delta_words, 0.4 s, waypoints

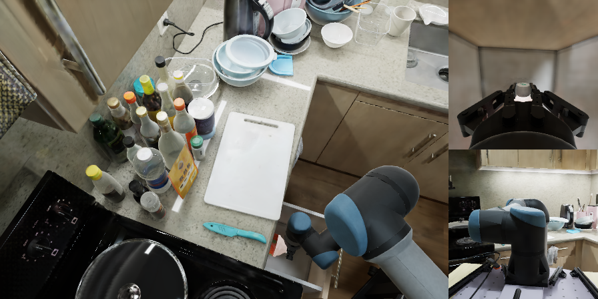R 267 1273 189, 6 98 -17, -34 -14 -93, 30. Camera 901, -1 88 47, 100 1 0

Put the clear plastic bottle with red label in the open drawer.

R right 0 close 25
